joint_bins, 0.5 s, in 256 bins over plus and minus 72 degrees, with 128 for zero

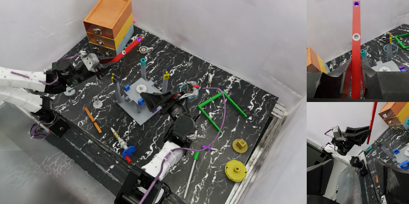R joints 5 66 34 61 -66 77, 240 -117 336, 29 94 18, 65 -5 -76, 90. L joints -42 53 28 34 -20 19, 295 124 294, 91 -39 15, -34 -90 -28, 18. Camera -167 -423 1105, 42 31 -85, 60 -80 1

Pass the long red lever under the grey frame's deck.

128 128 128 128 128 128 255 104 156 136 159 116 146 0
